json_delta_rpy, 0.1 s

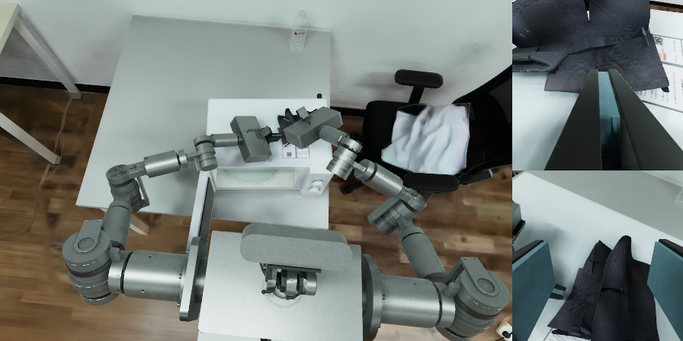R 534 -28 108, 60 48 -64, 63 -78 0, 58. L 504 21 23, 38 -79 -49, -90 -44 0, 0. Camera -37 54 1063, 37 2 -93, 10 -100 2

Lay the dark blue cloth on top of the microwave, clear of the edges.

{"right": {"position": {"x": 0.1, "y": -2.7, "z": 6.9}, "rotation": {"roll": -0.4, "pitch": 0.1, "yaw": 0.0}, "grip": 0.80}}
